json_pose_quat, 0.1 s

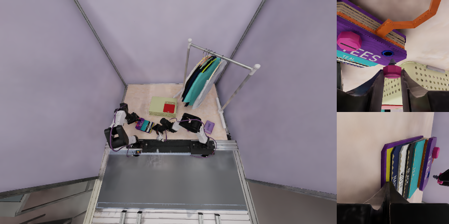R 153 170 17, -19 88 -44, 9 47 88, 0. L 232 311 83, 13 -14 -98, 90 44 6, 23. Camera -164 -15 962, 47 3 -88, 1 -100 -3
{"right": {"position": [0.153, 0.170, 0.017], "rotation": [0.106, 0.009, -0.850, -0.517], "gripper": 0.000}, "left": {"position": [0.232, 0.311, 0.083], "rotation": [0.091, 0.531, 0.842, -0.023], "gripper": 0.023}}

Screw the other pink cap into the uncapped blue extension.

{"right": {"position": [0.153, 0.168, 0.014], "rotation": [0.108, 0.000, -0.856, -0.505]}, "left": {"position": [0.226, 0.306, 0.080], "rotation": [0.086, 0.530, 0.843, -0.038], "gripper": 0.007}}
